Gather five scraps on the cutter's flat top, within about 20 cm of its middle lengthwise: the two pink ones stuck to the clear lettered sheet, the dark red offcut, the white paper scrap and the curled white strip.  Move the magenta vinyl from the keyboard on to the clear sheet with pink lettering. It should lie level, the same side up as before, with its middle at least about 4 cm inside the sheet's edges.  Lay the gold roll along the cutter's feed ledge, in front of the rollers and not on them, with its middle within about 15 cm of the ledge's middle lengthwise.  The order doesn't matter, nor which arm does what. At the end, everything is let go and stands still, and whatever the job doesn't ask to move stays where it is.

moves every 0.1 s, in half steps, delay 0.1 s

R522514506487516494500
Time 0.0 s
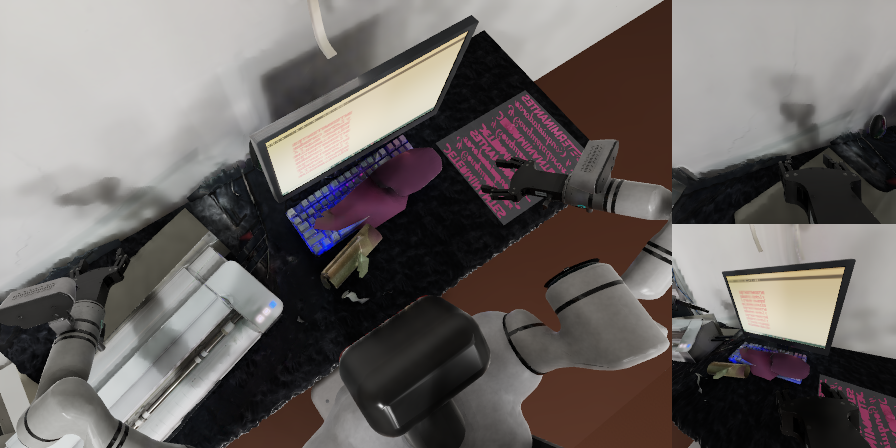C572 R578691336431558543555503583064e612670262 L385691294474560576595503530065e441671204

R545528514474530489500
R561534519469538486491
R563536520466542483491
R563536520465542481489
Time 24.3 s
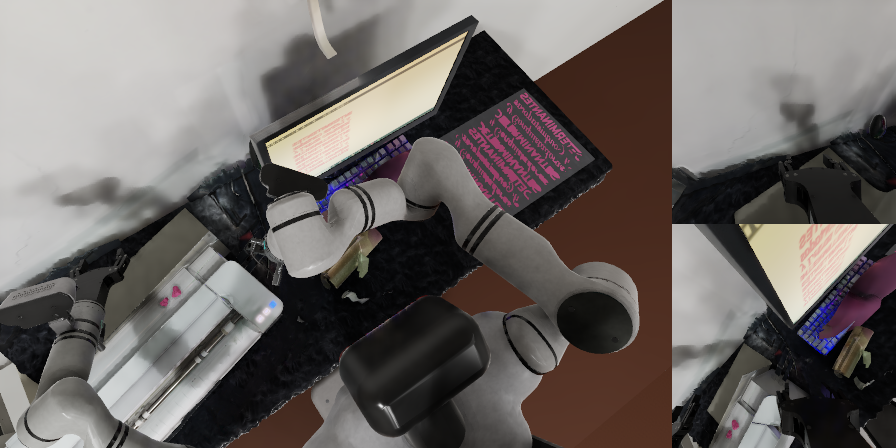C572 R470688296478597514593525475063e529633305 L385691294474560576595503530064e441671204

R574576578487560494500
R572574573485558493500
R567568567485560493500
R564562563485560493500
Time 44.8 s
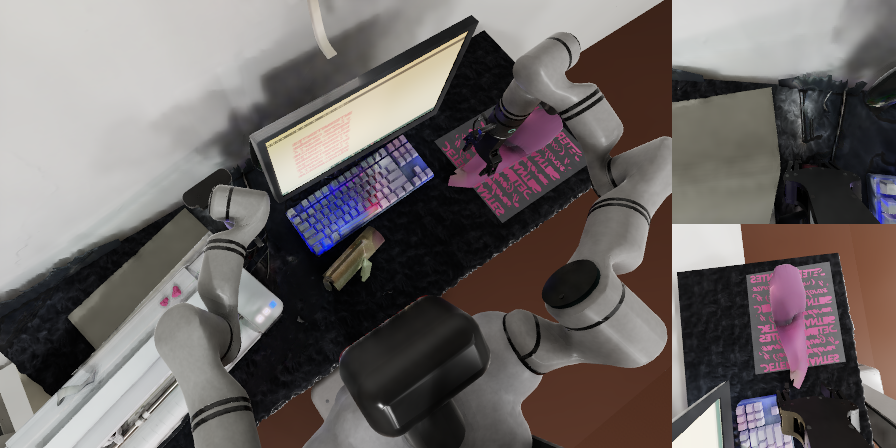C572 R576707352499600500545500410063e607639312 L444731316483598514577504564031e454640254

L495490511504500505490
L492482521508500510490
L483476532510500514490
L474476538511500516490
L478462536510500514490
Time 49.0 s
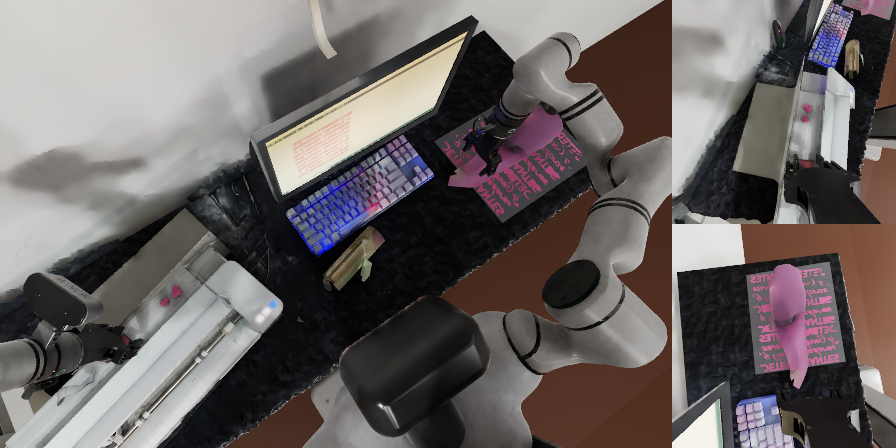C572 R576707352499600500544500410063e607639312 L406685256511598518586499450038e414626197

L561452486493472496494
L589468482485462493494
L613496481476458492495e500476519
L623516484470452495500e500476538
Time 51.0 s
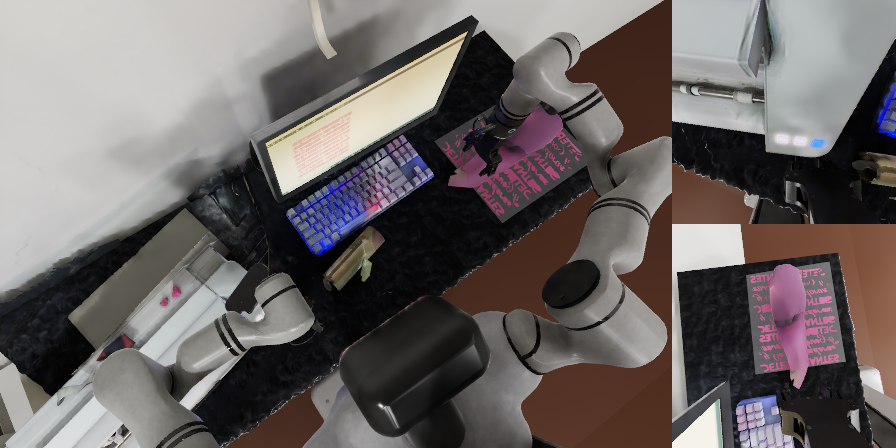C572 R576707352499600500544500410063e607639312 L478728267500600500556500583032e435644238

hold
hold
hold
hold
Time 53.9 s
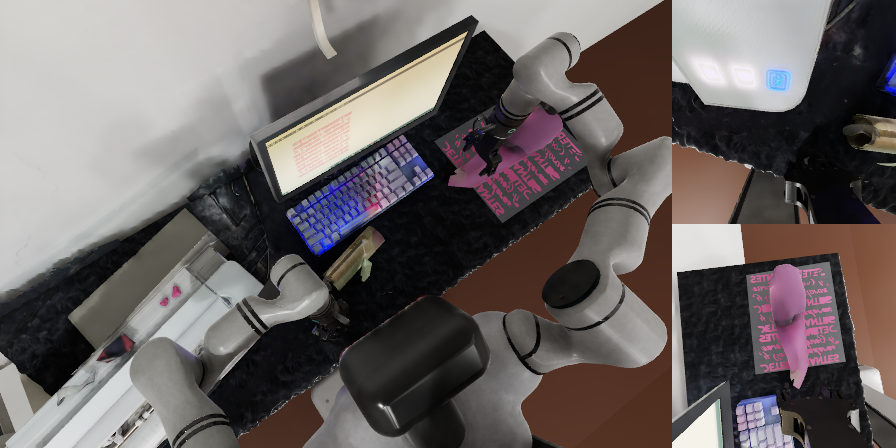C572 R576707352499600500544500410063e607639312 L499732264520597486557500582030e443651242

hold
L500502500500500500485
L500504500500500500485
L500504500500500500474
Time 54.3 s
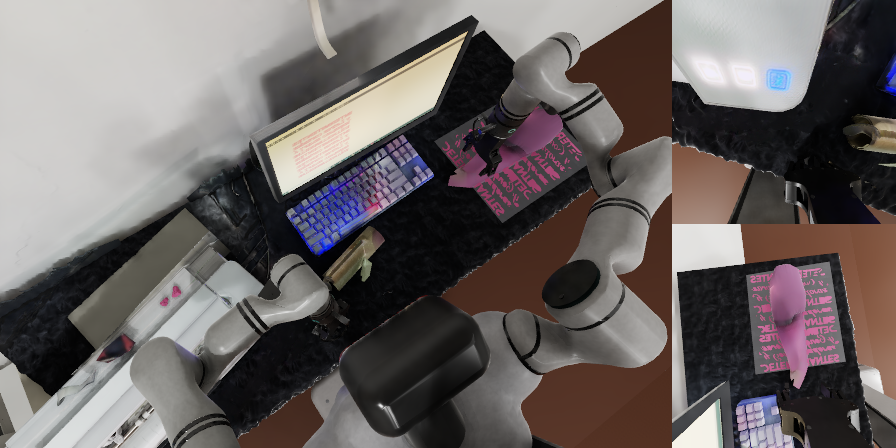C572 R576707352499600500544500410063e607639312 L499732264520597486556500583022e443651242

L500504500500502500482
L500502500500502500490
L500502500500500500490
L500502500500500500490
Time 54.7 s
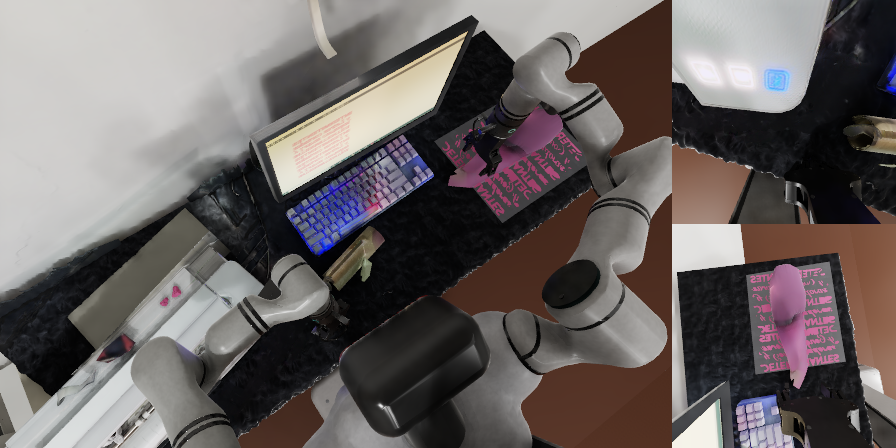C572 R576707352499600500544500410063e607639312 L499732264520597486557500582010e443650242

hold
L494470501501504498490
L488438500501508498490
L455410505504530500490
L427400504506550501490
L407400506506550501490
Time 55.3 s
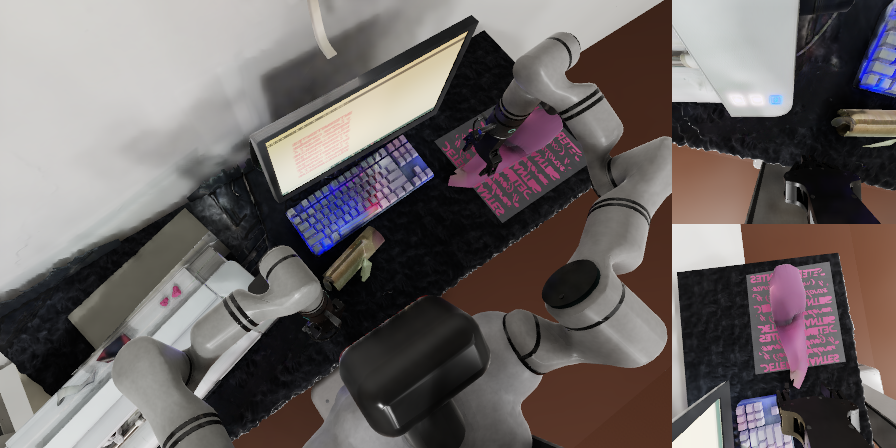C572 R576707352499600500544500410063e607639312 L494719263518597484570498572010e439643243

L403404501504546500490
L397408495503540502490
L395410494503536502490
L392414492503532499490e461444464
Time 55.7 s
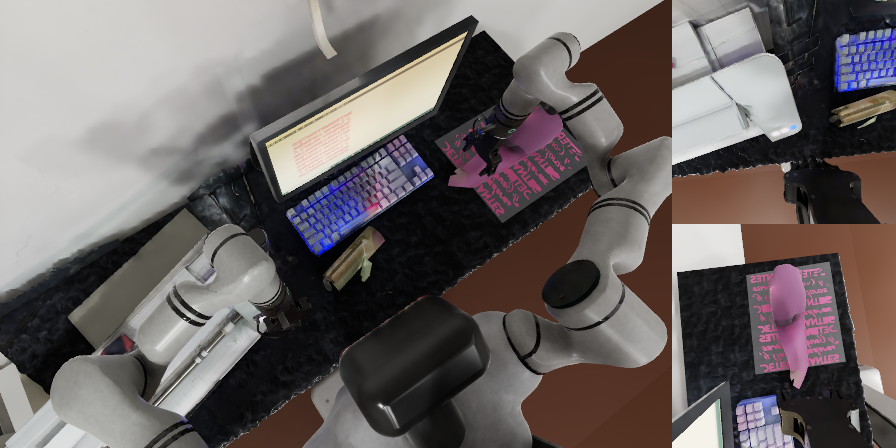C572 R576707352499600500544500410063e607639312 L475701263513597482590496543010e431630240

L391416489503530499490
L389420486500528500490
L388422487500526500490
L383432491501526503490e482430461
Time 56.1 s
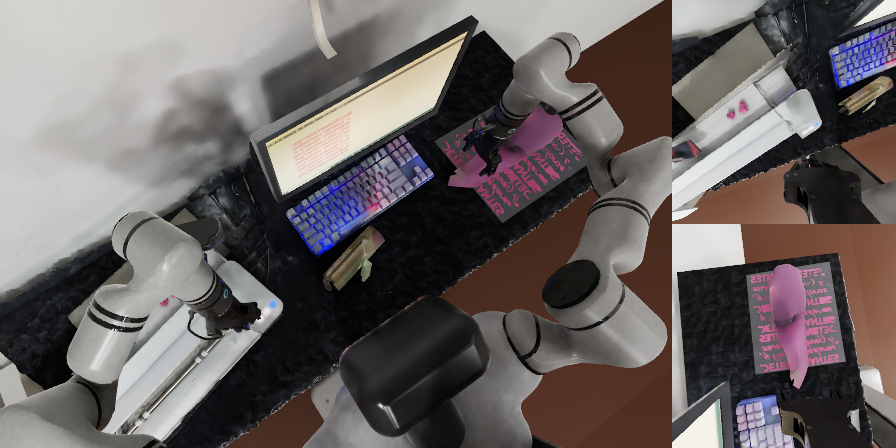C572 R576707352499600500544500410063e607639312 L453684261509598480598495520010e424619233

L380442492501526503490e489430465
L372466501501522503490
L369490506500522504490
L384530513497516508490
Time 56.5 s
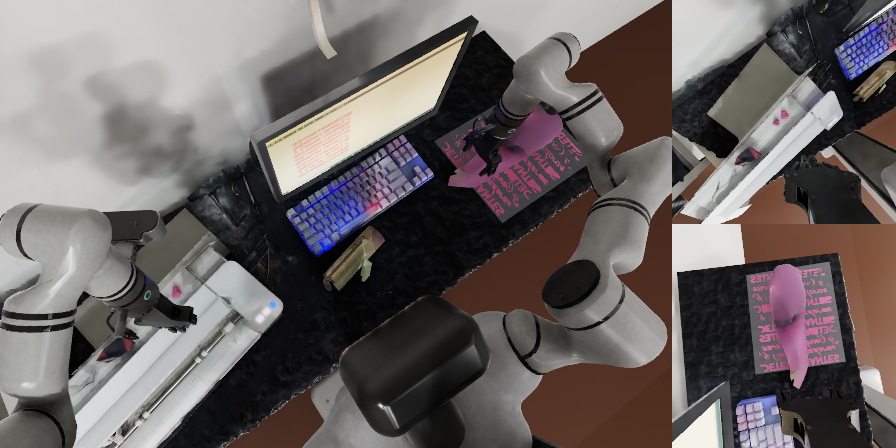C572 R576707352499600500544500410063e607639312 L428676260504598478600496499010e422609228

L403558520497510508490
L442572518497506505490
L470568510
L492552505
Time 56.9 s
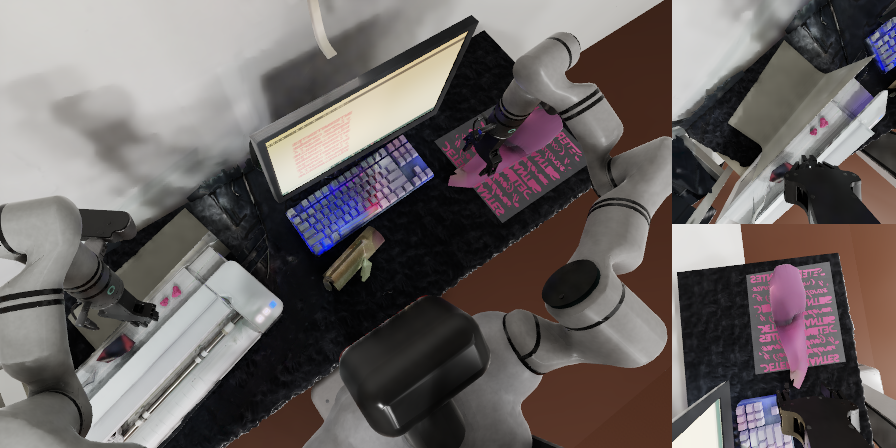C572 R576707352499600500544500410063e607639312 L411687263498597477600500492010e424613232

L498536499
L502518501500502500515
L500506500500500500515
L500500500500500500513
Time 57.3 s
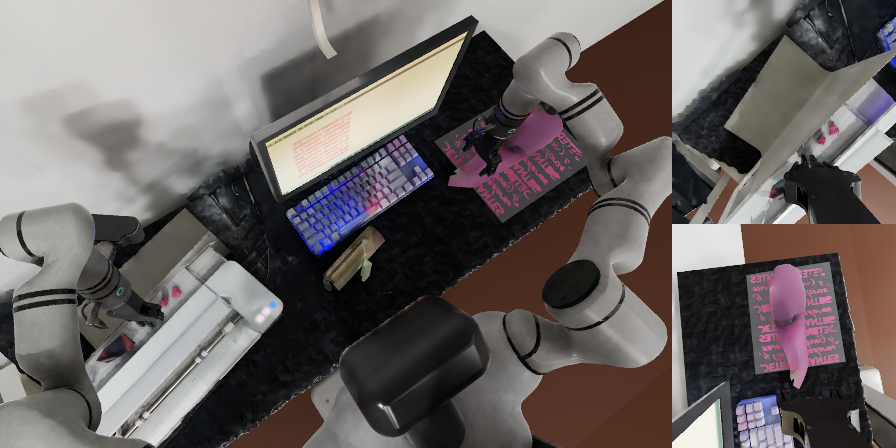C572 R576707352499600500544500410063e607639312 L410693264498597476600500492016e424617232

hold
hold
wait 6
L506476506501502498500
L512450512502506497500
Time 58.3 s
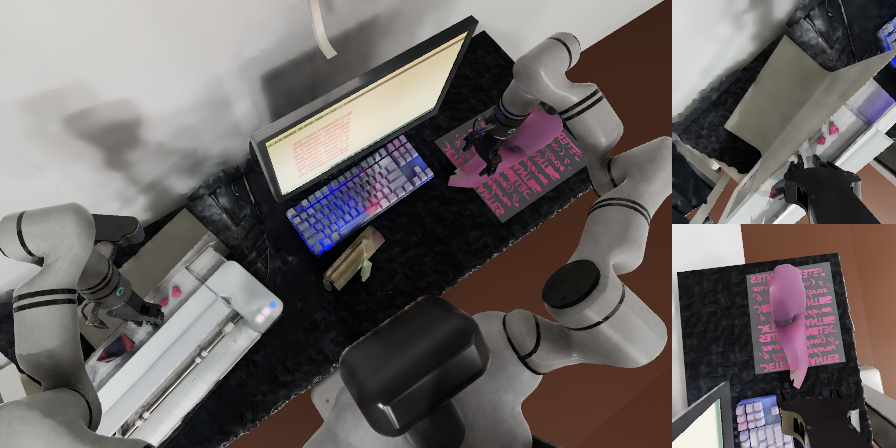C572 R576707352499600500544500410063e607639312 L411692263498597476600500492024e424616232

L528436520509516489509
L542438519512524484509
L566438519516532477519
L585436522521540473515
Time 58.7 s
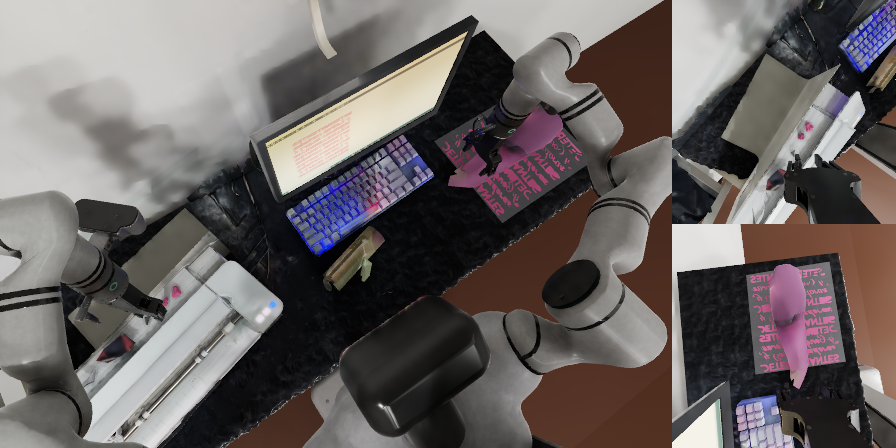C572 R576707352499600500544500410063e607639312 L418681267504598482597492478035e424611231

L596450524527538475518
L598468523531534477511e477492453
L612498524536530480506e472512443
L622518526541524483500
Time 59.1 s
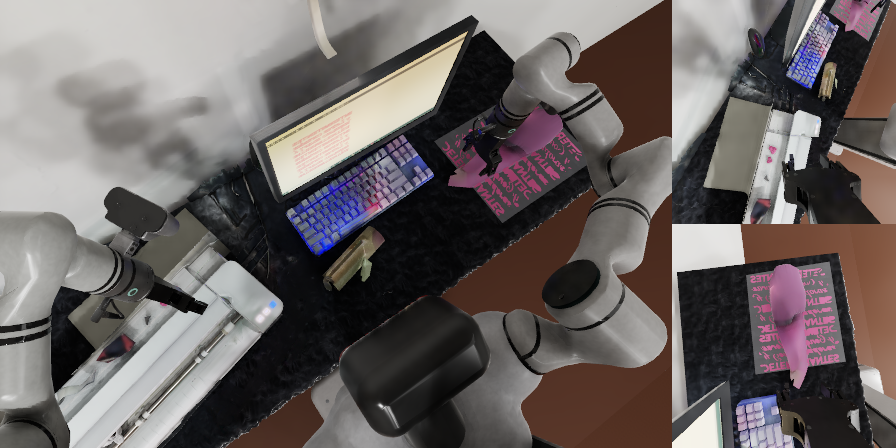C572 R576707352499600500544500410063e607639312 L439673272518598499585484450055e420610224

L620544522542518486500
L615558524540512489500
L609572525534508490500
L608578527532508489500
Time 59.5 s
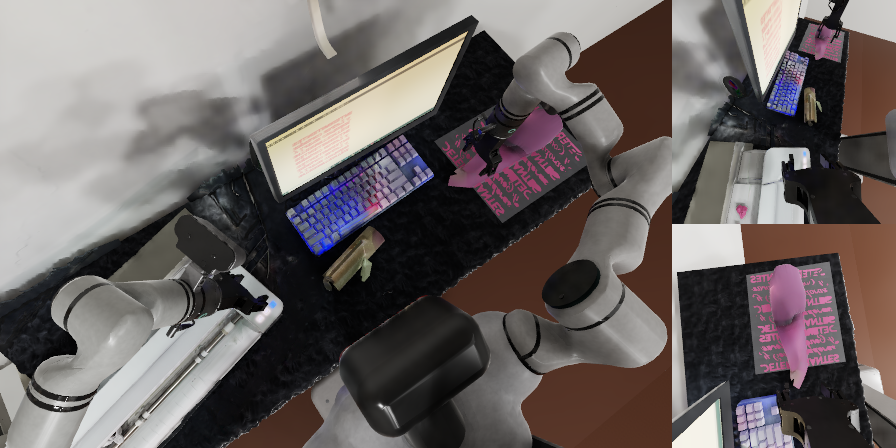C572 R576707352499600500544500410063e607639312 L463682278527593524577494437055e416620215

L604586526527506491500
L601590527523504493500
L598594528519504495500e541616521
L594596527515504495500e555622518
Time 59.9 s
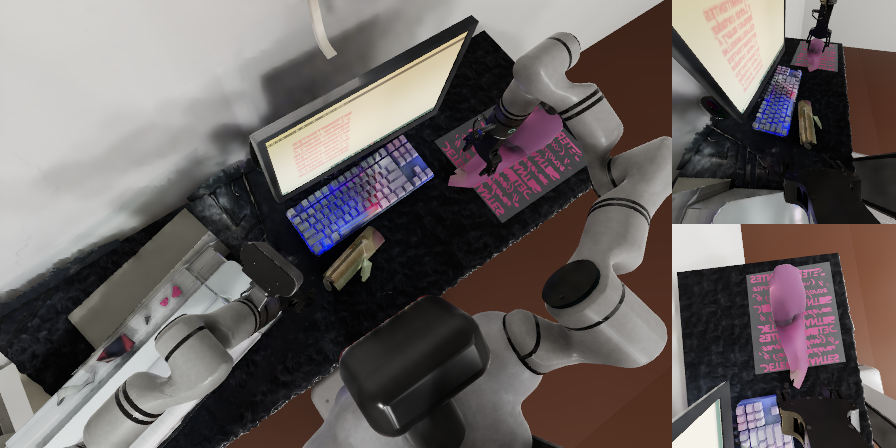C572 R576707352499600500544500410063e607639312 L483700283531586539575502434055e419637215

L578582522510502495500
L561568519506500494500
L533536511
L512510503
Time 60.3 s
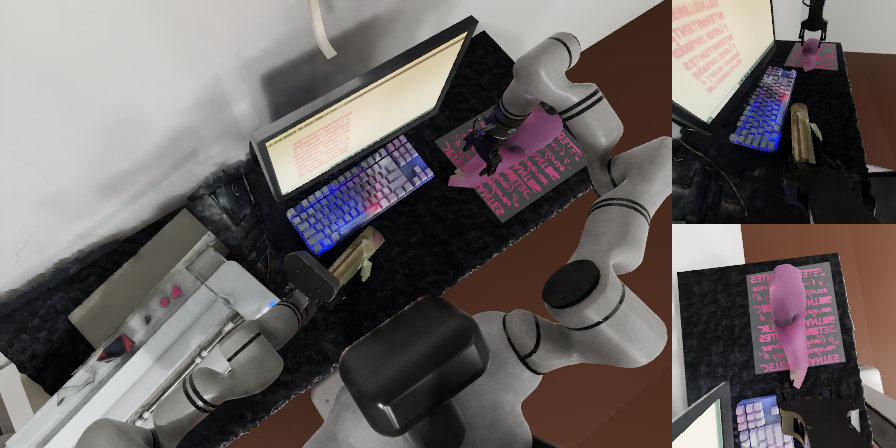C572 R576707352499600500544500410063e607639312 L496716287534583544575505433055e428655217

hold
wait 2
L515518521
L529534541
L532538539
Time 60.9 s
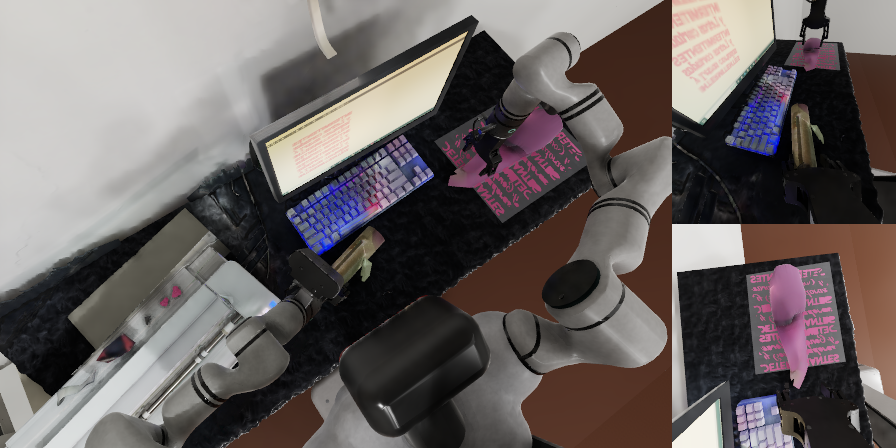C572 R576707352499600500544500410063e607639312 L498719290534583544575505434055e430657219

L527536528
L519532519
L517528515
L509514508502500501460
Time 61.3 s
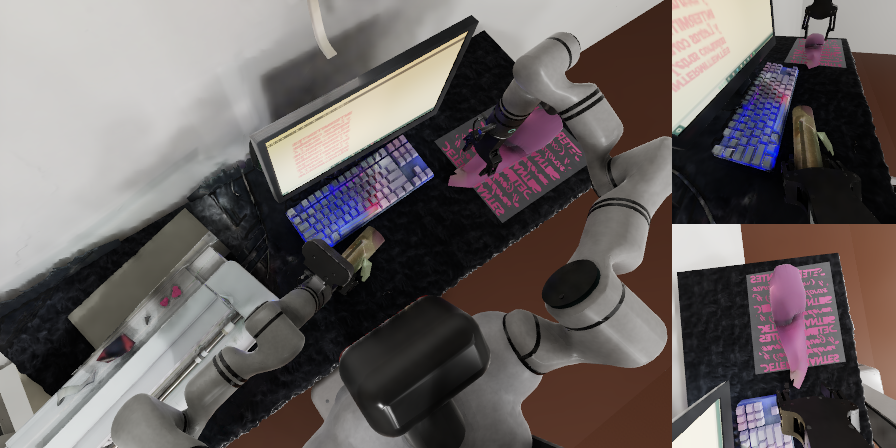C572 R576707352499600500544500410063e607639312 L502726295534583544575504434055e436661223

L505504503500500500460
L503500499500500500460
L500500500500500500460
L500500500500500500460
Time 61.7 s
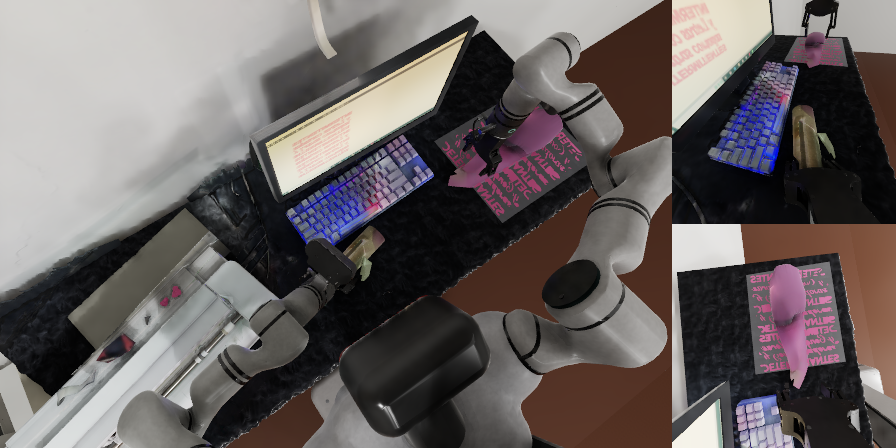C572 R576707352499600500544500410063e607639312 L503727296534583545575505434040e437662223

L501500498500500500460
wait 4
L500468500
L498436499
L480406483500504493490
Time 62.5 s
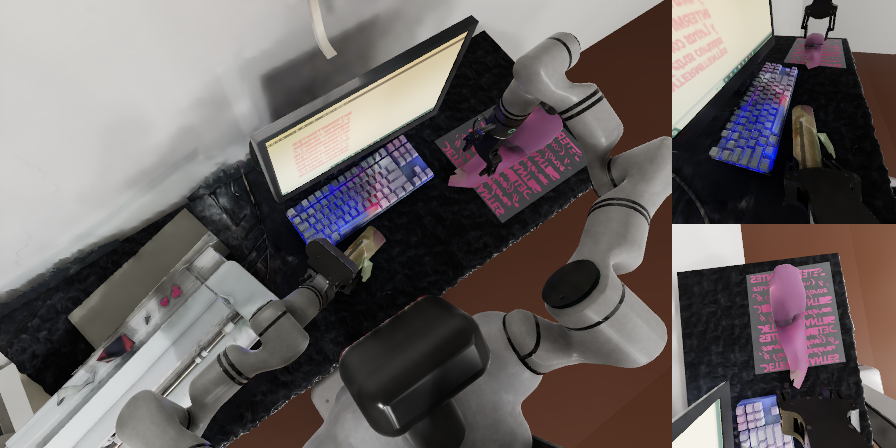C572 R576707352499600500544500410063e607639312 L504723296534583544575504434040e435660223

L460396461497506486490
L439400446498504485490
L431408434498504485490e436446406
L420426420498502487490
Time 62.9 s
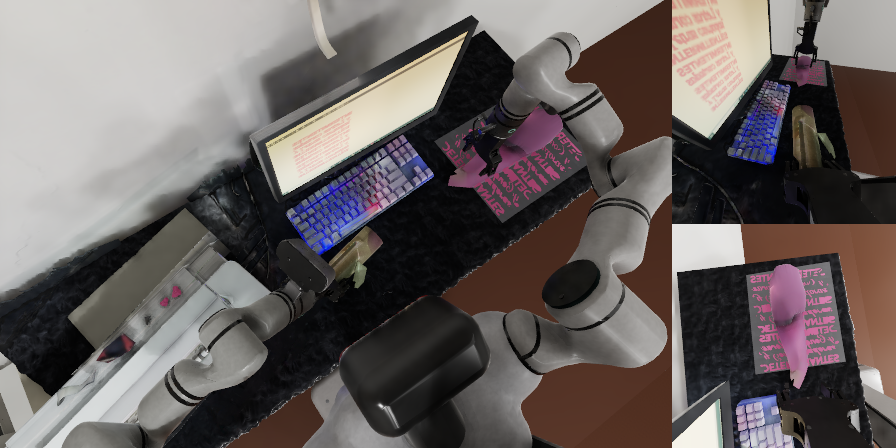C572 R576707352499600500544500410063e607639312 L497702287545579542571496430040e425650215

L417440414499498490490
L411464405499498494490
L407478403499498497490
L405498399500494500490
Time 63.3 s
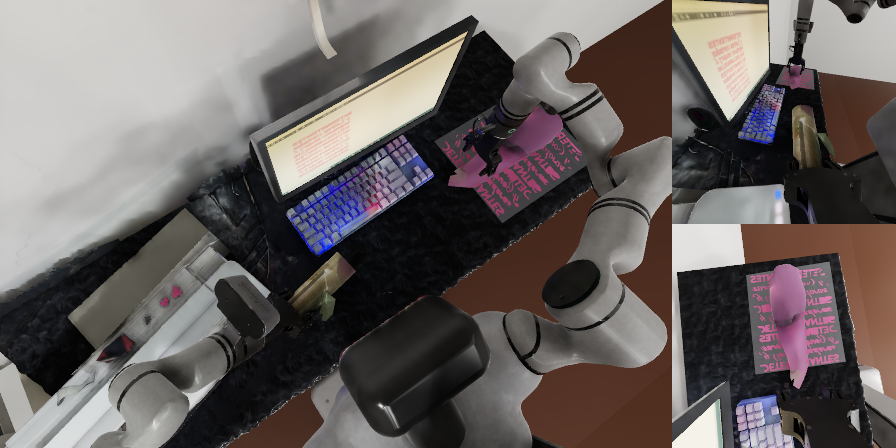C572 R576707352499600500544500410063e607639312 L481691270551575542569493428040e419641189

L406512397502492504490
L406528397501492506490
L409534399503492507490e580500390
L410536402504492509490e582506409
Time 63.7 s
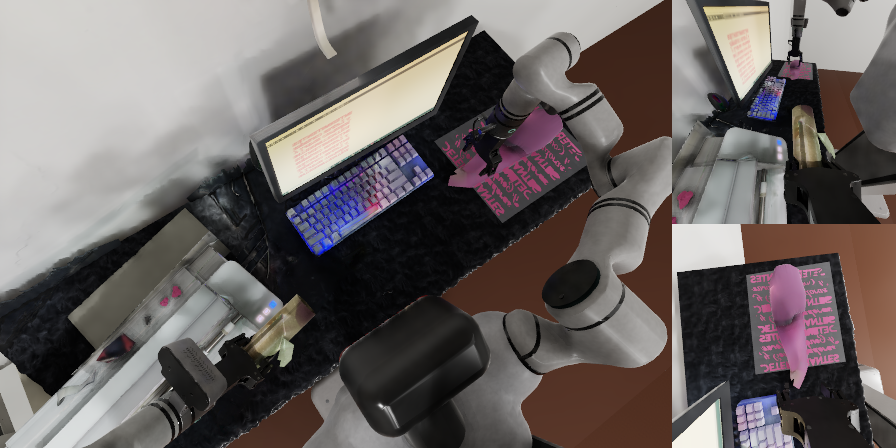C572 R576707352499600500544500410063e607639312 L462693250547575546570500429040e429636161

L415534405505492508490
L409532411505490510490
L404532415506490513490
L403528433507492519490
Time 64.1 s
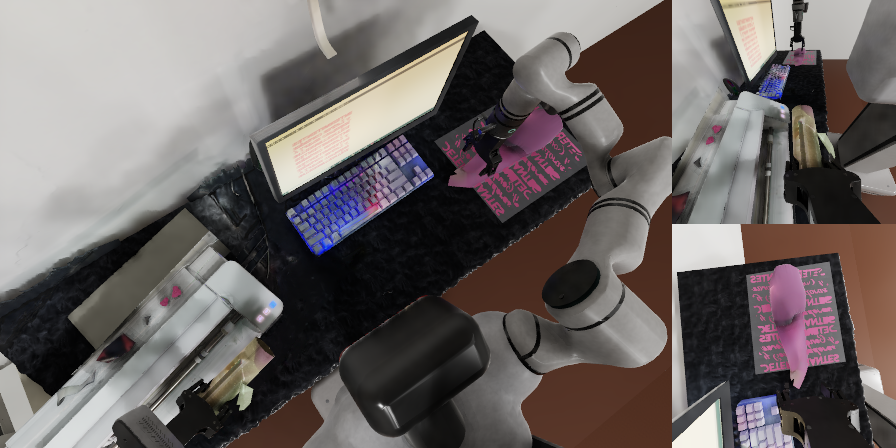C572 R576707352499600500544500410063e607639312 L443700232538577551572510431040e442636148

L401524451507490523490
L422524482505492522490
L445524506505494519490e511530505
L475532525504498512490e507538511
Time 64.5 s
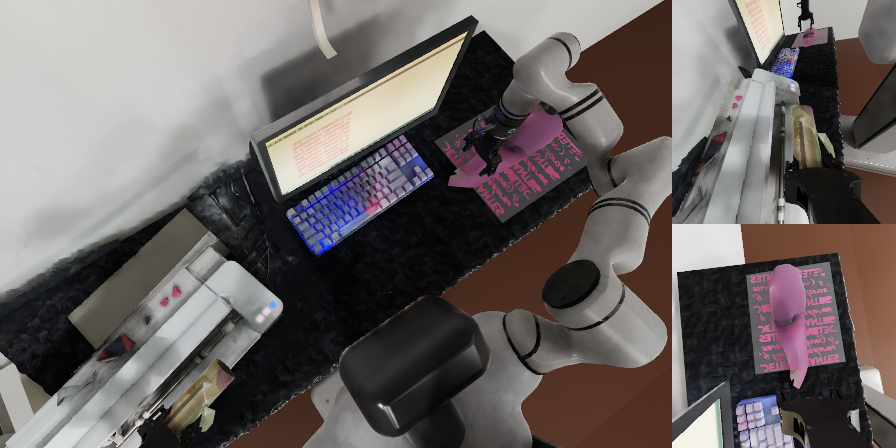C572 R576707352499600500544500410063e607639312 L426705224524580556573523436040e448638145

L496542533504498505490
L507534530
L504524524
L502510513500500500514
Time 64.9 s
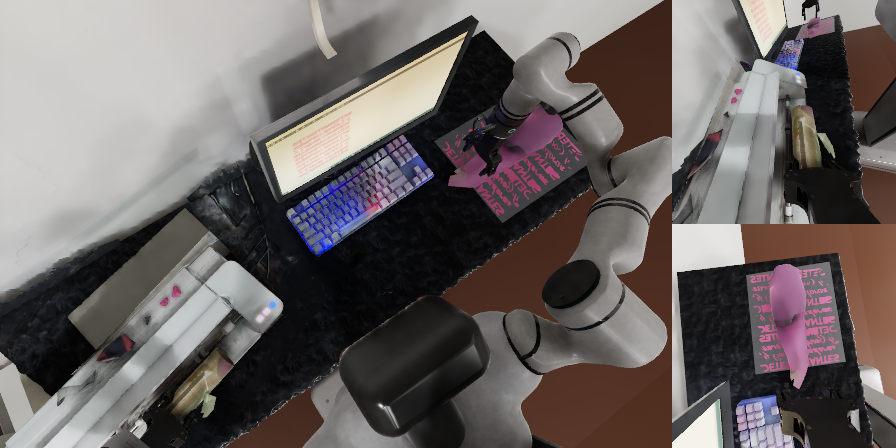C572 R576707352499600500544500410063e607639312 L425713229520579557573527437040e448645147

L501502506500500500513
L499500502500500500511
hold
hold
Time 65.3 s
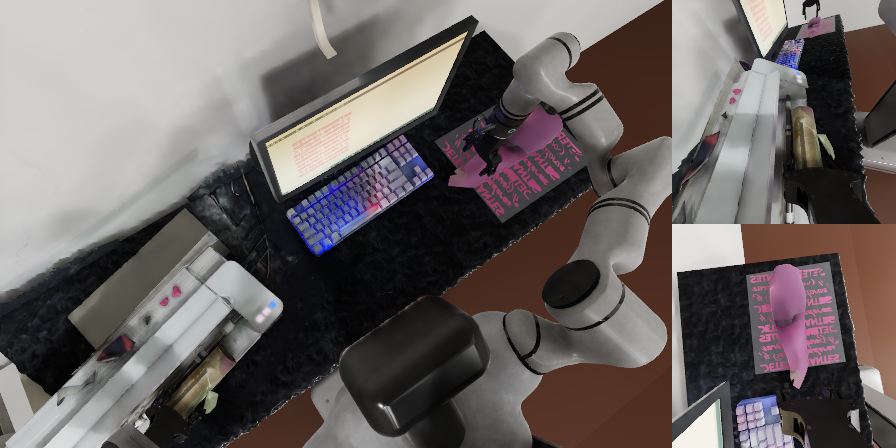C572 R576707352499600500544500410063e607639312 L425713230520579557573527437051e448645148

hold
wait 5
L495472492
L493444484
L482424468
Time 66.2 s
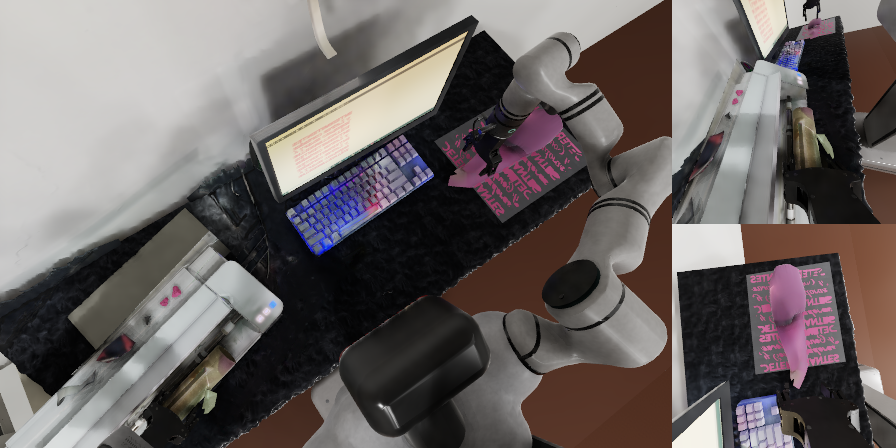C572 R576707352499600500544500410063e607639312 L424710229520579557573527437051e447643147

L475420454
L465438450
L464456452
L477476472
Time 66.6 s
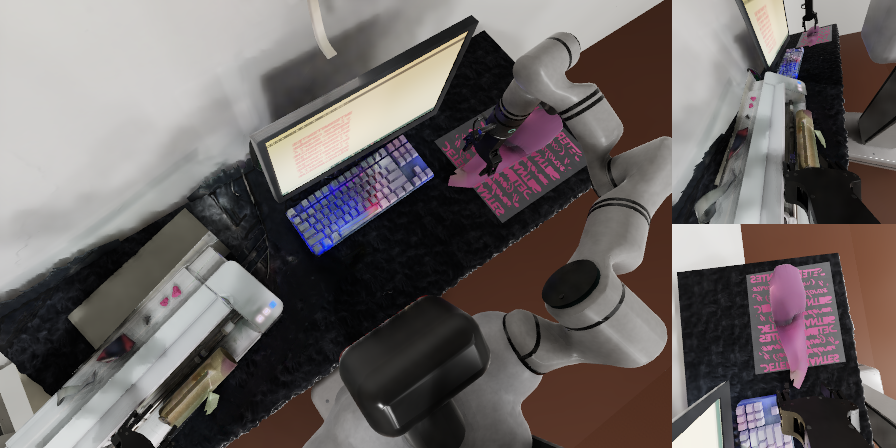C572 R576707352499600500544500410063e607639312 L419696221520579557573527437051e446635145

L494490491
hold
hold
hold
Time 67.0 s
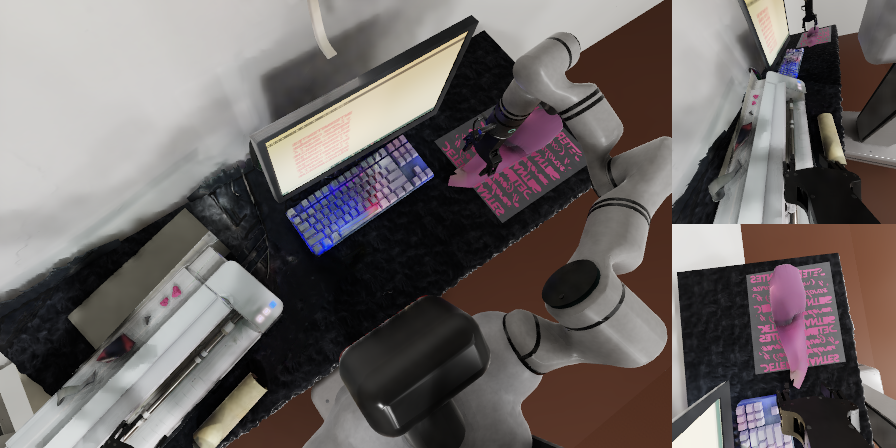C572 R576707352499600500544500410063e607639312 L417694218520580557573527437051e445633145

hold
hold
hold
hold
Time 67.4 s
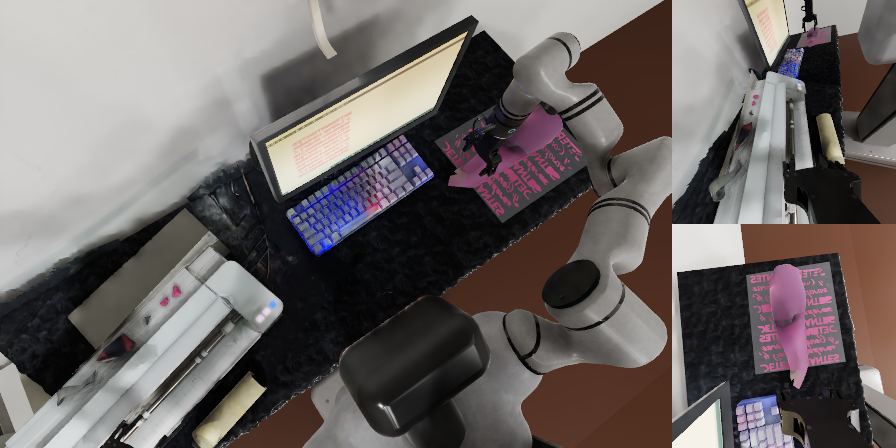C572 R576707352499600500544500410063e607639312 L417694218520579557573527437051e446633144

L527518486499502506500
L553536472496502510500
L579570460497500508500
L587590458497500508500
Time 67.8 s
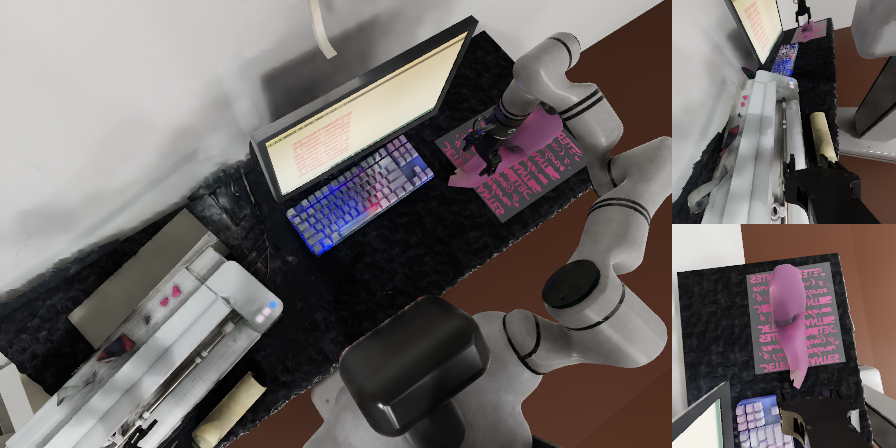C572 R576707352499600500544500410063e607639312 L424699215517581556570530435051e454635141

L576590469
L552580485499496502500
L524544496e540534508
L509514501e517518506
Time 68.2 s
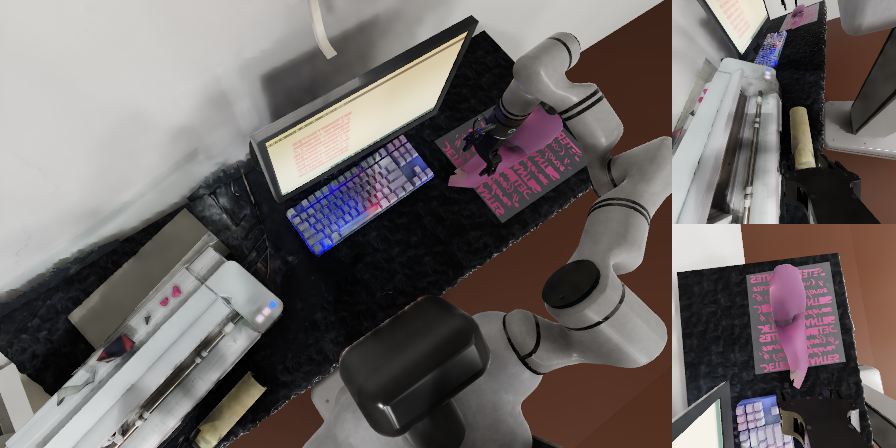C572 R576707352499600500544500410063e607639312 L437715209515583554569531434051e470642139

hold
hold
hold
L501506506502500501505
L502510508500500500505
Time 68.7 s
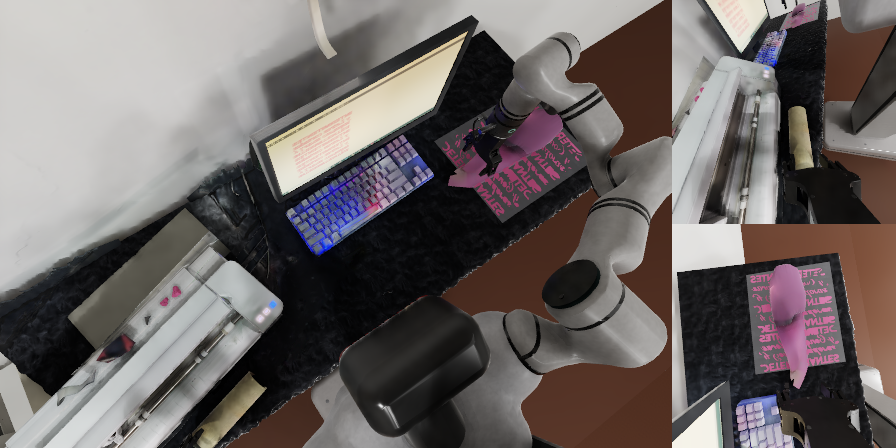C572 R576707352499600500544500410063e607639312 L437716209514583555569531435052e471644140

L502510508
L501510510
L501512510
L502510508
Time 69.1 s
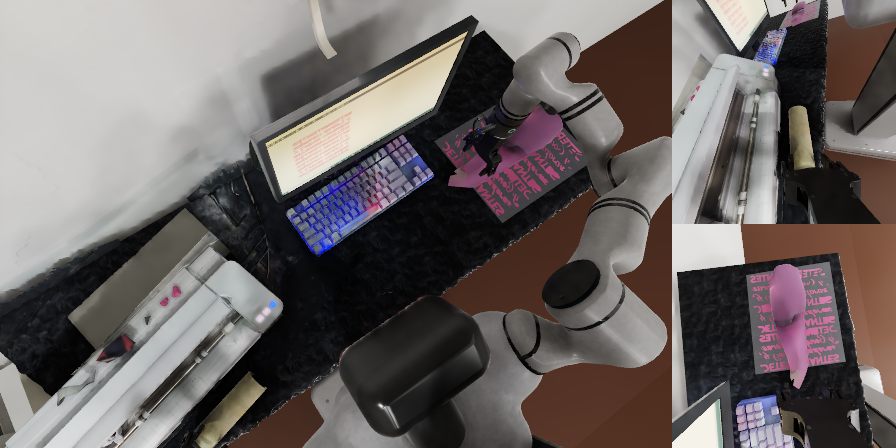C572 R576707352499600500544500410063e607639312 L437719211514583554569531435056e471645140

L500510507
L502512508
L500512507
L500512507501502498500
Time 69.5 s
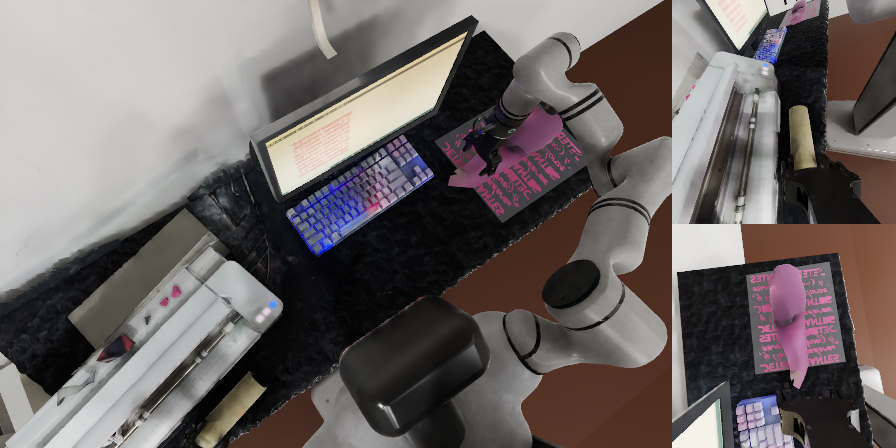C572 R576707352499600500544500410063e607639312 L438721212514583554569531435056e471647141

L499512509
L502510508
L502512508
L502514508
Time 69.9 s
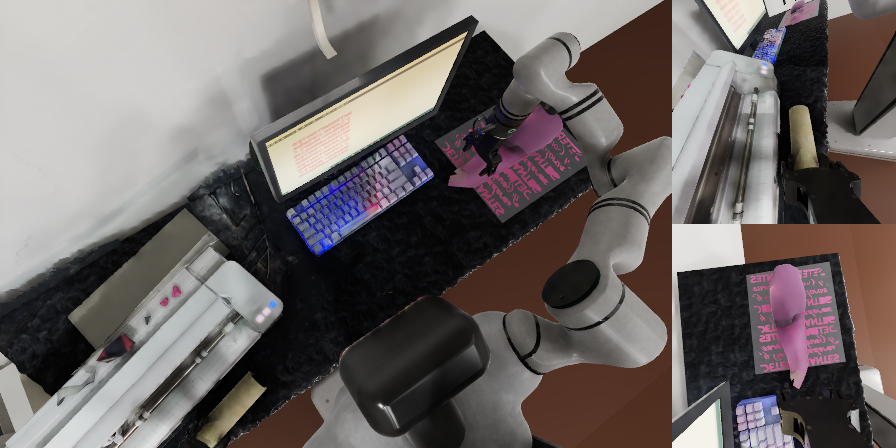C572 R576707352499600500544500410063e607639312 L438723214515582554569531434056e470648142

L502512508
L502510508
L502512508
L502510508
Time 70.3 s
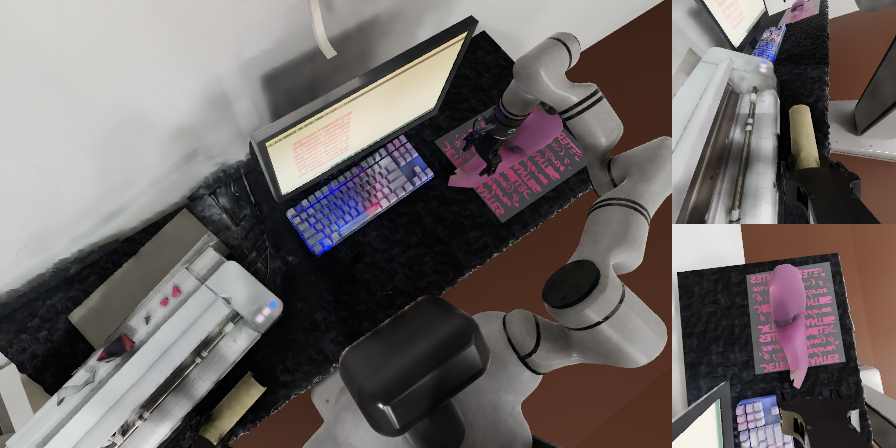C572 R576707352499600500544500410063e607639312 L438725215515582554569531434056e470650143

L502512508
L502512508
L503512507
L501506503
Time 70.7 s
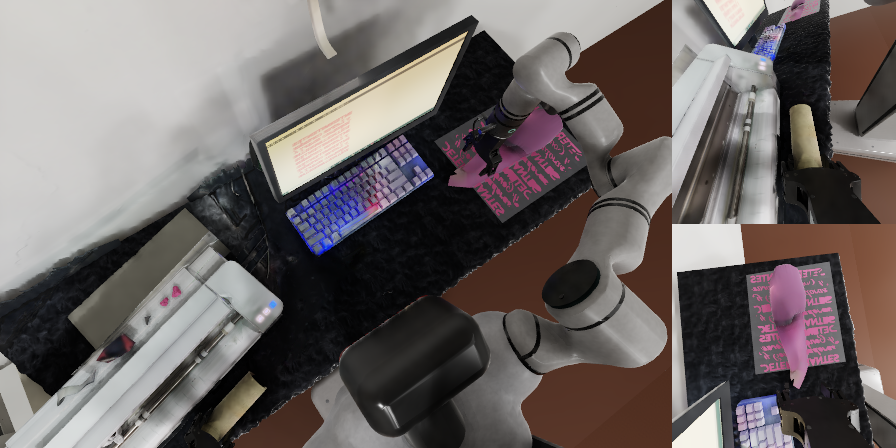C572 R576707352499600500544500410063e607639312 L438727217515582554569531434056e470651144

hold
hold
hold
L499500502500500500460
L499500502500500500460
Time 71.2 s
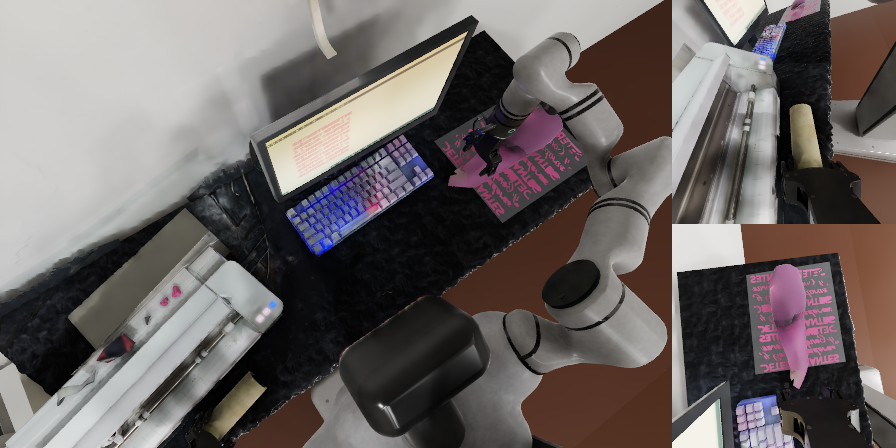C572 R576707352499600500544500410063e607639312 L439728217515582555569531434051e470652144

L500500500500500500460
L501500498500500500460
L500500500500500500460
L500500500500500500460
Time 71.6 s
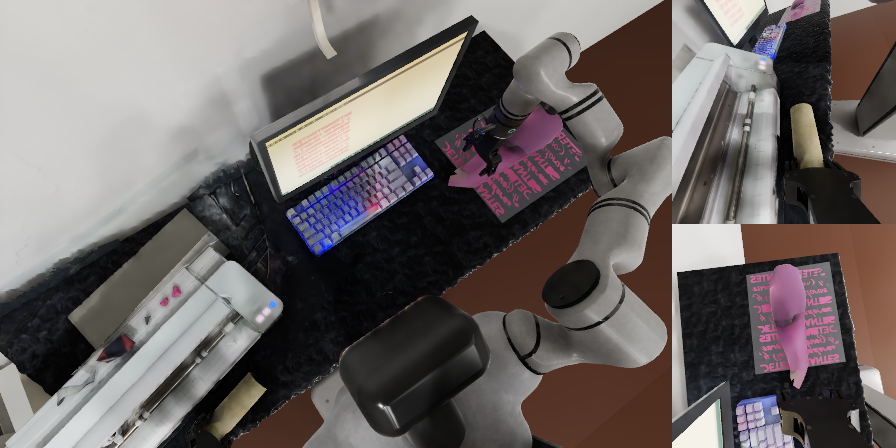C572 R576707352499600500544500410063e607639312 L438728217515582555569531434043e469651144

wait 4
L503468499
L503436499
L488418509
L475416518
L449444544499500497490
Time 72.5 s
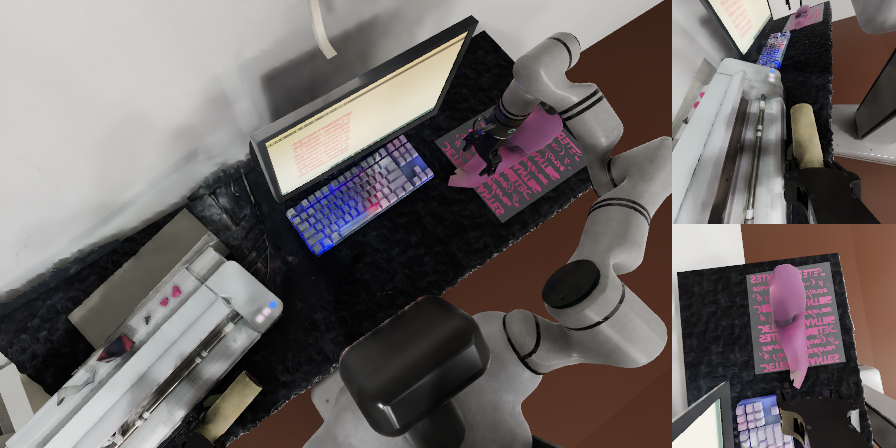C572 R576707352499600500544500410063e607639312 L437715218515582555570530435043e466647142

L433476560499498494490
L440504555
L459520540500502500490
L481516519
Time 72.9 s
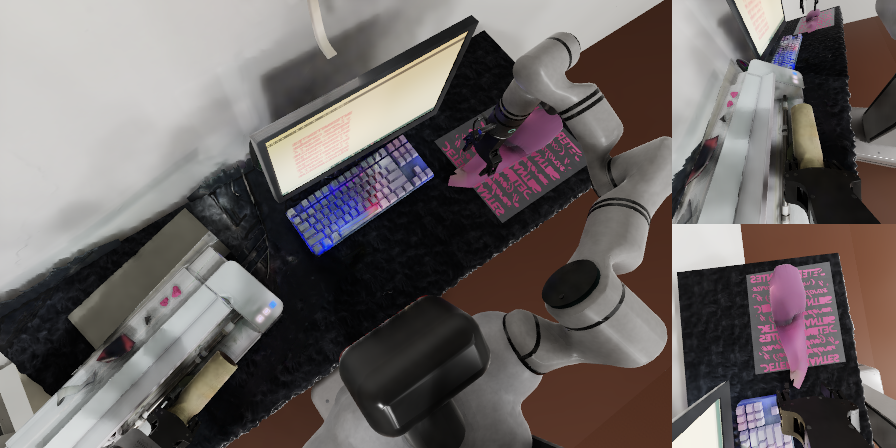C572 R576707352499600500544500410063e607639312 L426712228517582555572528436043e451646147

L495502509
hold
hold
L502504501
L501510503
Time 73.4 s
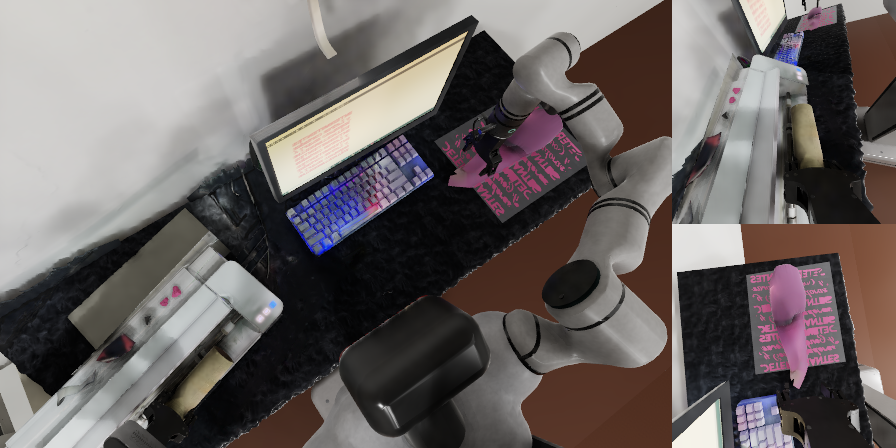C572 R576707352499600500544500410063e607639312 L424713230517582555572528436043e449647149

L499512502
L499508502
L499508502
L500508500
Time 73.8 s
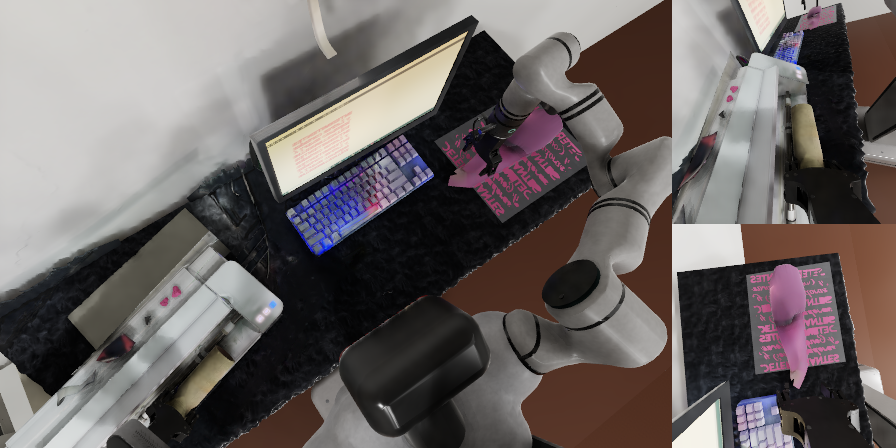C572 R576707352499600500544500410063e607639312 L424715230517582555572528436043e449648149

L500508500
L498510499
L498508499500500500514
L500500500500500500509
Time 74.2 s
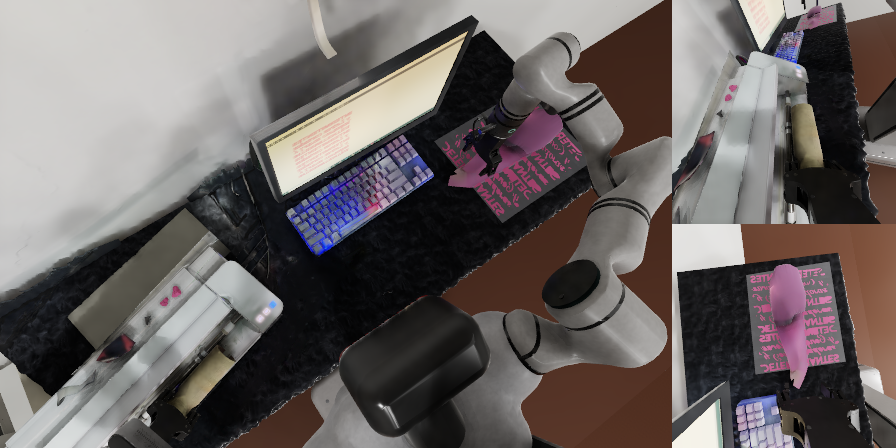C572 R576707352499600500544500410063e607639312 L424716230517582555572528436043e449649149

L500500500500500500508
hold
hold
hold
